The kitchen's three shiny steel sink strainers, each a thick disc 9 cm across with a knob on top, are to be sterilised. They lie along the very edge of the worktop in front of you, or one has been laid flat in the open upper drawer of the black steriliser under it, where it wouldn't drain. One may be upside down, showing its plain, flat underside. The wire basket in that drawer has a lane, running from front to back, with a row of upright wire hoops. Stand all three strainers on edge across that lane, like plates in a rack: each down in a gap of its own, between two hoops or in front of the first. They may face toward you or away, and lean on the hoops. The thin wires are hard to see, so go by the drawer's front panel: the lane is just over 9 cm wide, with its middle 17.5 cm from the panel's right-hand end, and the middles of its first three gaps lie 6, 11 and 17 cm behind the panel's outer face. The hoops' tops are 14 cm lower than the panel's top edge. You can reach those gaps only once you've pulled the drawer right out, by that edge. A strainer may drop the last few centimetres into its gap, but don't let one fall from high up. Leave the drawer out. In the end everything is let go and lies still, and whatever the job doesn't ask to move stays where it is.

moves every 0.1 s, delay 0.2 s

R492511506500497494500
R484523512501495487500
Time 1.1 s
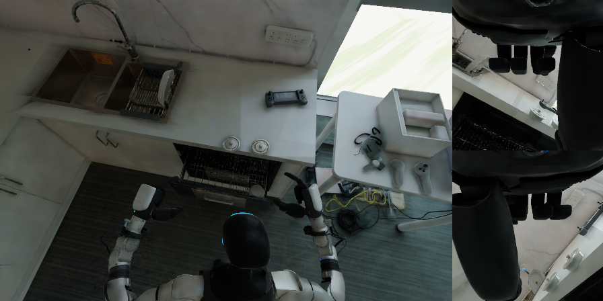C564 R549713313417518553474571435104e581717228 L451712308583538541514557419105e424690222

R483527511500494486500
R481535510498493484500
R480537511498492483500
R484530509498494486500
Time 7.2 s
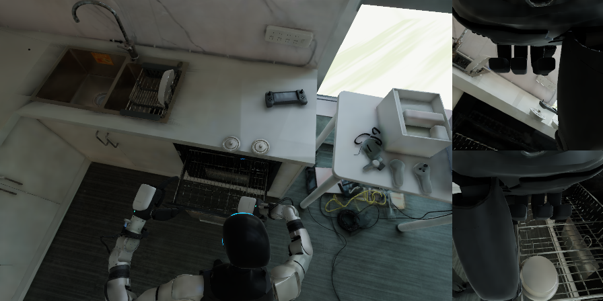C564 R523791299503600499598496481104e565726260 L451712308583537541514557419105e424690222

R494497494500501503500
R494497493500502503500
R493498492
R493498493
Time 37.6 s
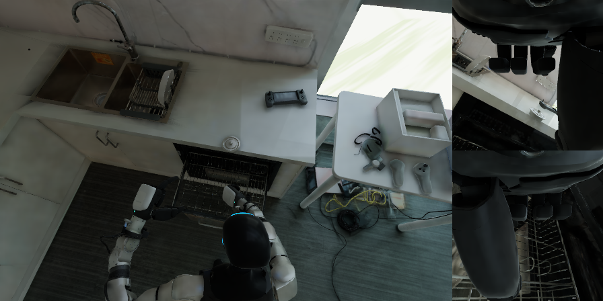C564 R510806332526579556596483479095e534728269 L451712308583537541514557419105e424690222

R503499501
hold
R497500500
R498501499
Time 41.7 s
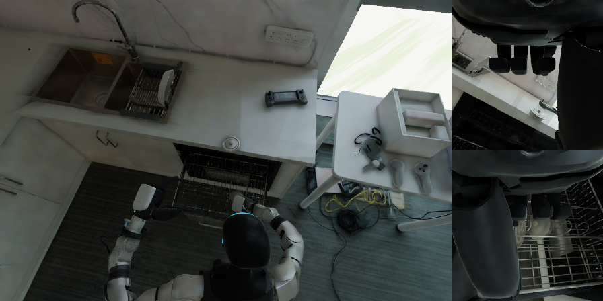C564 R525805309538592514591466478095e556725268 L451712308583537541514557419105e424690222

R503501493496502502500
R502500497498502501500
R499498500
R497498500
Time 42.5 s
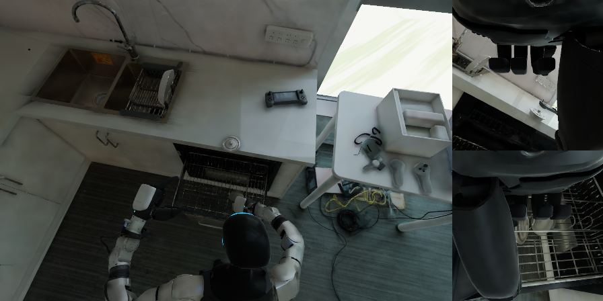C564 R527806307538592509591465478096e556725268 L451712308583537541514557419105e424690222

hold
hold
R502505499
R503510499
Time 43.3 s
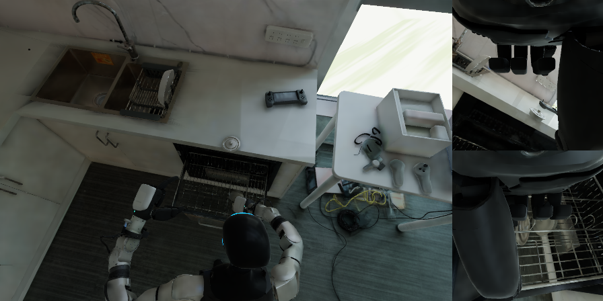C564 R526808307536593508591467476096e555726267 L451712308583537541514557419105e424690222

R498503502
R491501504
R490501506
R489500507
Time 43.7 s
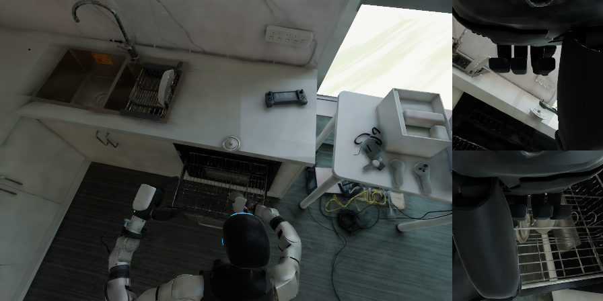C564 R526810307536593508591467476096e553726268 L451712308583537541514557419105e424690222

R490501506
R491502505
R492502505
R492502506
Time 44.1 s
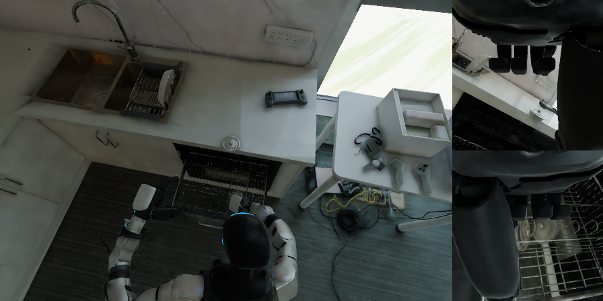C564 R520809309535593508591468476096e548726270 L451712308583537541514557419105e424690222

R496501504
R502501502
R503492500
R504483500
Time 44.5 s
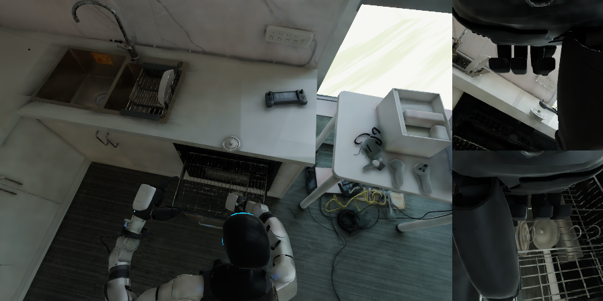C564 R516809311536593508591467475096e543725271 L451712308583537541514557419105e424690222

R500476499
R493474498
R492482499
R494490500
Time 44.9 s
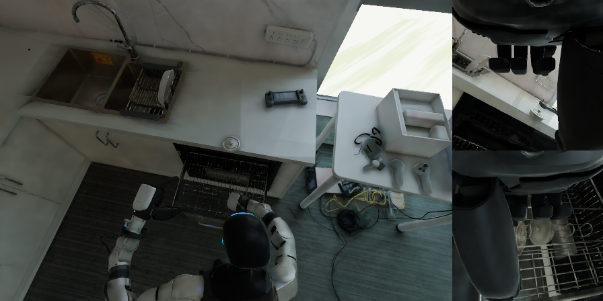C564 R519804311538592508590464476096e548725271 L451712308583537541514557419105e424690222

R497497500
R497499500
hold
hold
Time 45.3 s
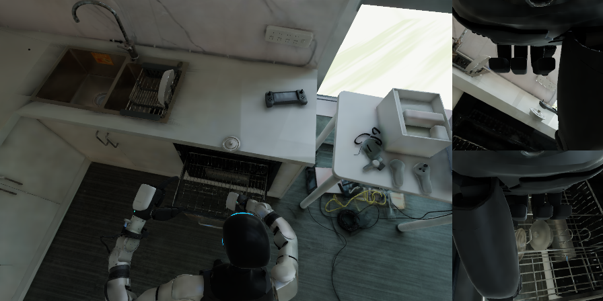C564 R517801311537592508591465476096e550725271 L451712308583537541514557419105e424690222

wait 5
R512502497
R523504492
R519503493
R512508494
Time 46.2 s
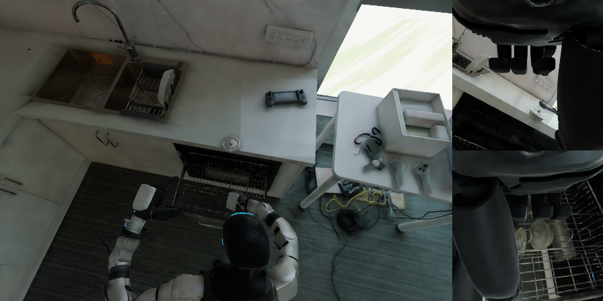C564 R520802310538592508591465476096e551725270 L451712308583537541514557419105e424690222

R510513495
R514516494
R514517495
R510516496
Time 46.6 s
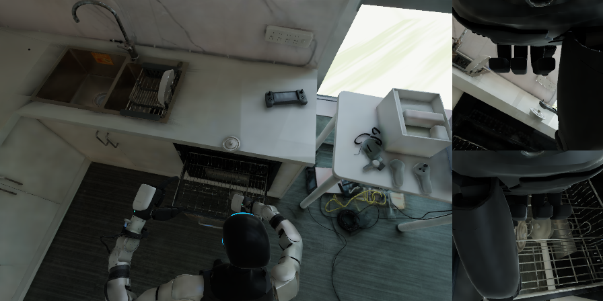C564 R524804308536593509591467477096e555725268 L451712308583537541514557419105e424690222

R508515496
R506512497
R506511498
R506511497
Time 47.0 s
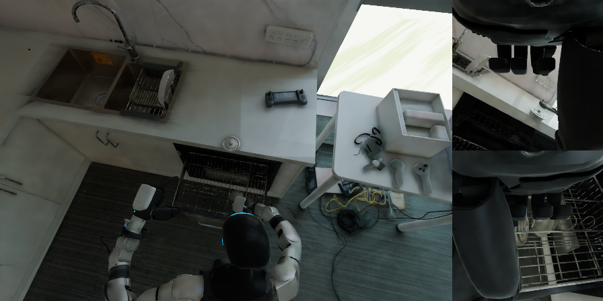C564 R526808308536593509591467477096e554726268 L451712308583537541514557419105e424690222

R506511498
R506511497
R508510495
R506509491498500497500
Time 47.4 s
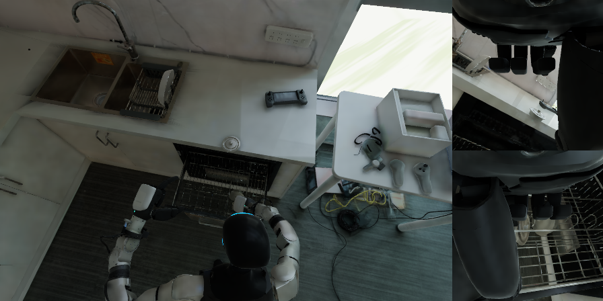C564 R526810309535593509592468476096e552726269 L451712308583537541514557419105e424690222

R505509488497499498500
R506509488497499497500
R505509488497499497500
R506509488497499497500
R505509488497499497500
R506509488497499497500
R505509488497499497500
R505509488497499497500
R506509487497499497500
R505509488497499497500
R504509488497499498500
R506509487496500498500
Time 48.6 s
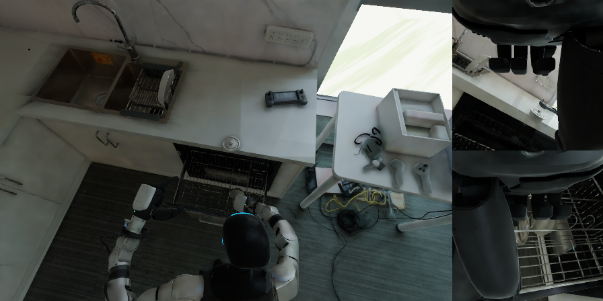C564 R526810311535593511592469475096e551726269 L451712308583537541514557419105e424690222

R505509487496499498500
R506509487497499497500
R506509487497499497500
R504509487497499497500
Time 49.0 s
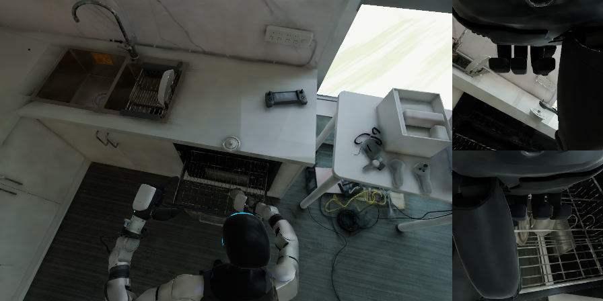C564 R526810311534593510592469475096e551726269 L451712308583537541514557419105e424690222

R505509487496499497500
R505509487496499497500
R504507489497499497500
R501504493497500497500
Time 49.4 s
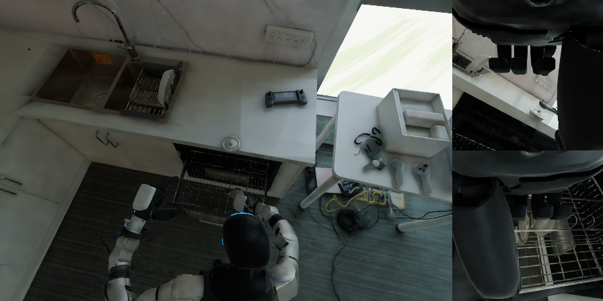C564 R526810311535593511592469475096e551726269 L451712308583537541514557419105e424690222

R495503494497499497500
R491504496497500498500
R487504497
R486505497
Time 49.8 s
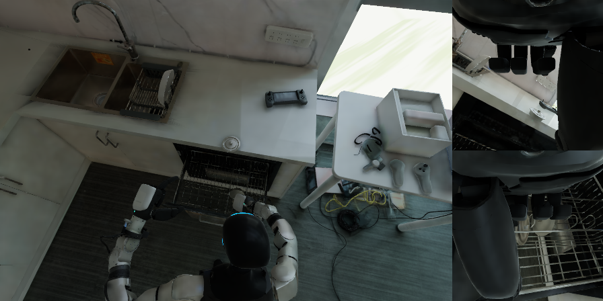C564 R525809311537593510591467475096e549726270 L451712308583537541514557419105e424690222

R488505498
R492503503
R493502505
R492501504
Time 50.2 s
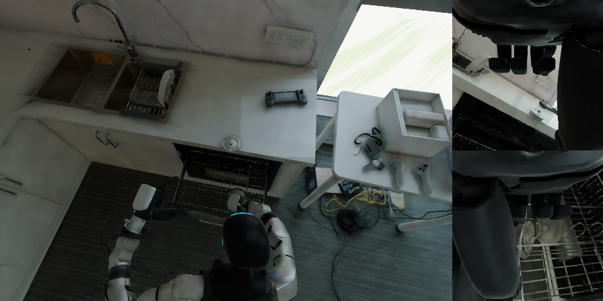C564 R518810311535593508591467476096e543725271 L451712308583537541514557419105e424690222

R499502502
R505503499
R508493499
R507482501
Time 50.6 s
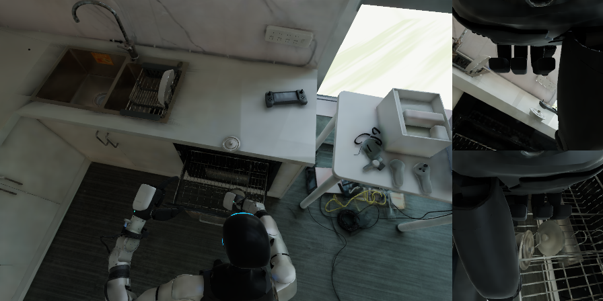C564 R514810313535593508591467476096e536724273 L451712308583537541514557419105e424690222

R502472503
R491470501
R493480499
R495492497
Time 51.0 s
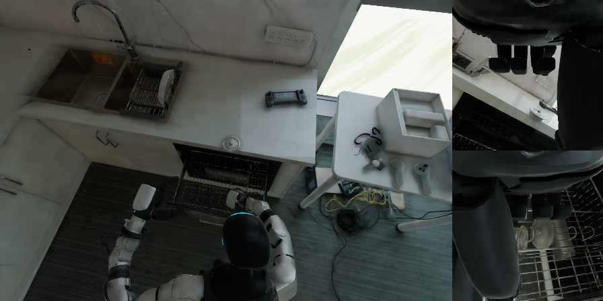C564 R517804314538592509590465475096e544724273 L451712308583537541514557419105e424690222

R498499497
R499501498
R499501498
R500501498
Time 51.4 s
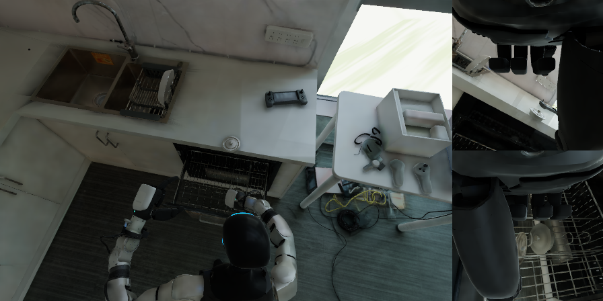C564 R516800314538592509591465476096e547723273 L451712308583537541514557419105e424690222

hold
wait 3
R509501494505501496500
R517501488510501491500
R517500488515502488500
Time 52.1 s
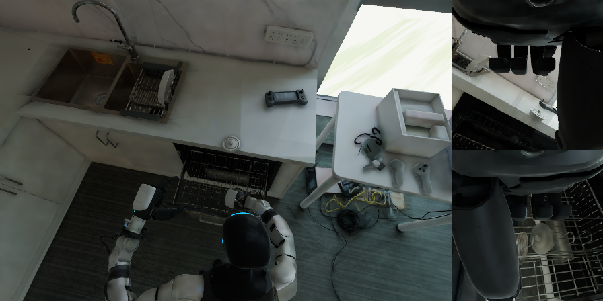C564 R516801313538592508590465476096e548724271 L451712308583537541514557419105e424690222

R509497492518502487500
R505497494514502491500
R502496494510501494500
R500499489504499497500
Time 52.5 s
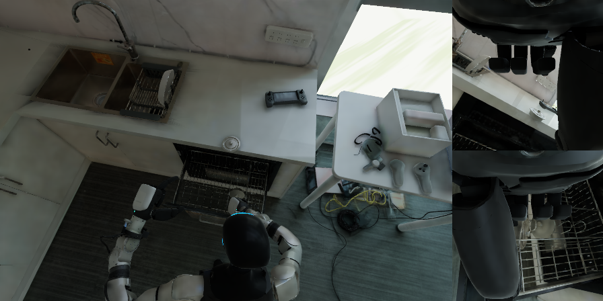C564 R522803307549585519585458468096e555729264 L451712308583537541514557419105e424690222

R499500485502498498500
R498501488
R500501493
R501502495
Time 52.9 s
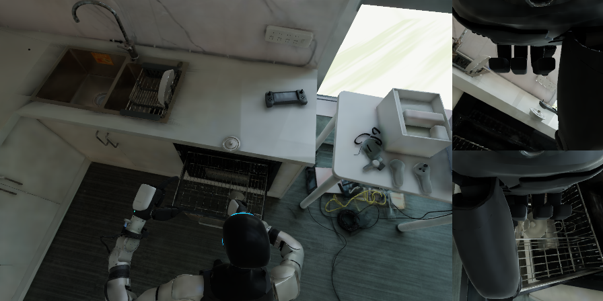C564 R522801304551583524584459465096e557731260 L451712308583537541514557419105e424690222

R500503495
R504504503
R506506509
R508507513
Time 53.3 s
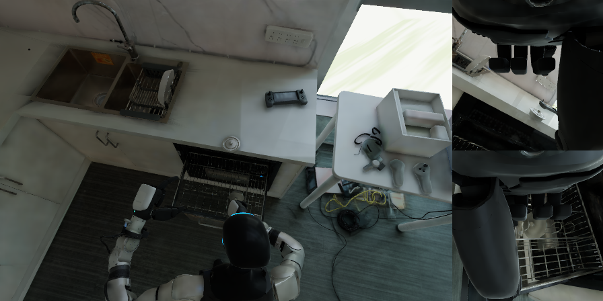C564 R522801304551583524584458465096e557731260 L451712308583537541514557419105e424690222

R507503511
R504501511
R504500511
R505501513
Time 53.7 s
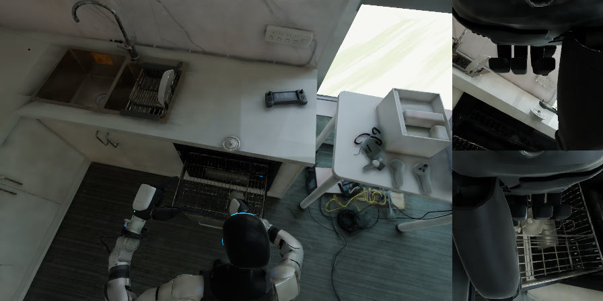C564 R524803307552582524584457467096e556730262 L451712308583537541514557419105e424690222

R505501511
R504500511
R504500511
R503500511
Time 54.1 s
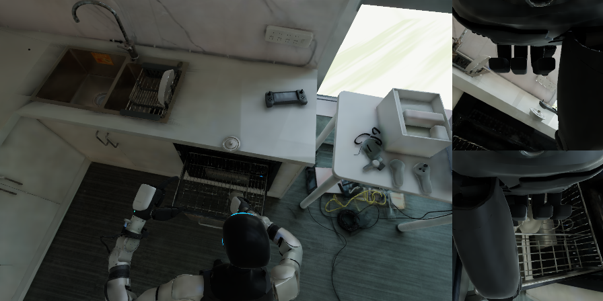C564 R525804310552582524584457467096e555730263 L451712308583537541514557419105e424690222

R502499508
R501498505
R500498504
R500498504
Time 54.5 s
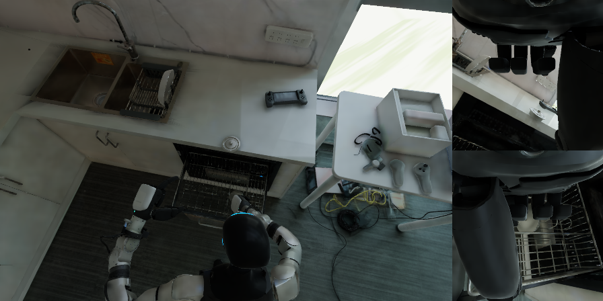C564 R526805311552582524584457467097e554729264 L451712308583537541514557419105e424690222

R500498504
R501498504
R501498504
R501498503
R501499502
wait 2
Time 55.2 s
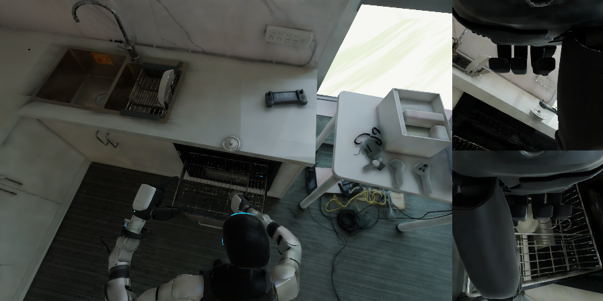C564 R526804312551582524584457467097e554729264 L451712308583537541514557419105e424690222

R502507502
R503514502
R506519502
R505520501
R508517500
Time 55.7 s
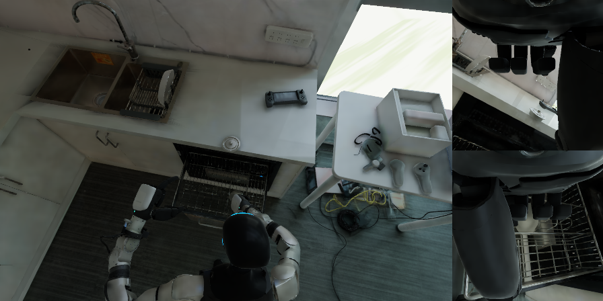C564 R526807313551583524584458466097e553730264 L451712308583537541514557419105e424690222

R510515499
R508512499
R507511498
R504508497
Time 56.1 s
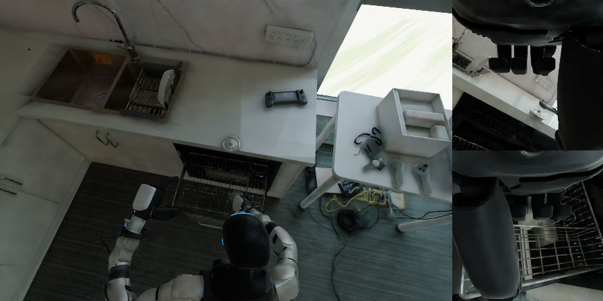C564 R528812313551583524584458466097e550731264 L451712308583537541514557419105e424690222

R505507498
R504508498
R504510498
R504508499
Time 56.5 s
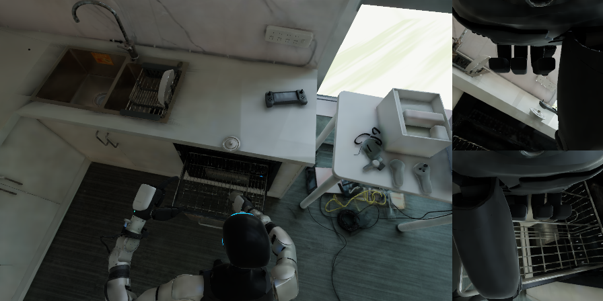C564 R529814313551583524584458466097e549731264 L451712308583537541514557419105e424690222

R504505499
R503503499
R501502499
R501502498
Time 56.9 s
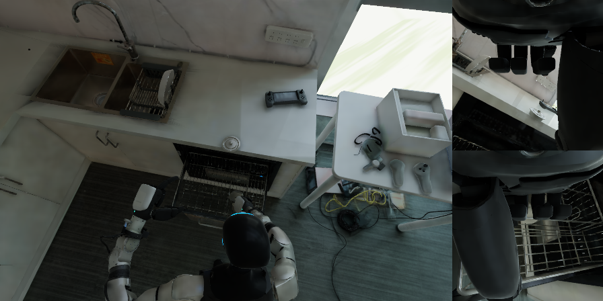C564 R530816313551583524584458465097e547731264 L451712308583537541514557419105e424690222

R501501499
hold
hold
hold
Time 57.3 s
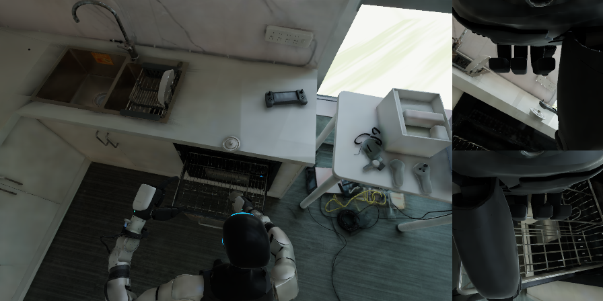C564 R530817313551582524584458466097e546731264 L451712308583537541514557419105e424690222

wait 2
R495500501
R490500502
R489500503
R489500503
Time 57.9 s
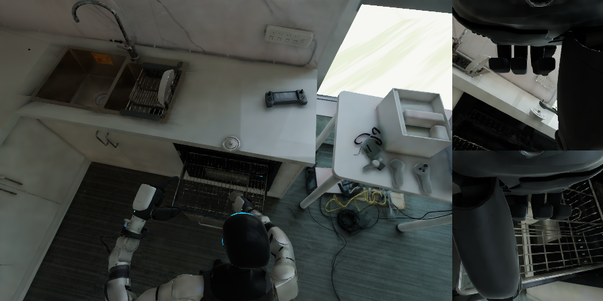C564 R529817313551582524584458466097e546731265 L451712308583537541514557419105e424690222

R494501501
R494501501
R492501501
R492501501
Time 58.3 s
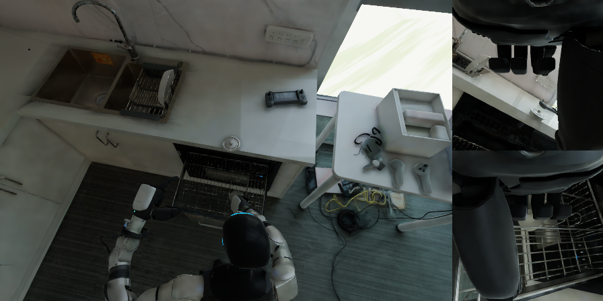C564 R526816314552582525584458466097e541731266 L451712308583537541514557419105e424690222

R493502500
R493502500
R493501500
R496501500
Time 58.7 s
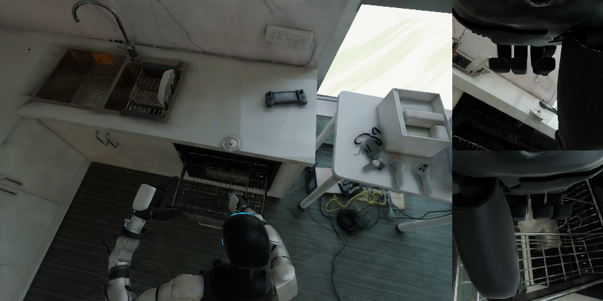C564 R523816315551582525584458466097e538730266 L451712308583537541514557419105e424690222

R498501499
hold
hold
hold
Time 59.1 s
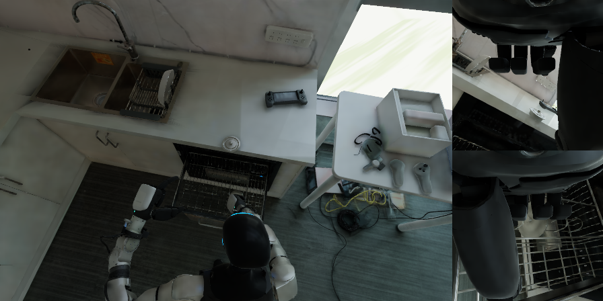C564 R521817315551582524584458465097e534730267 L451712308583537541514557419105e424690222

hold
hold
hold
hold
R502489500
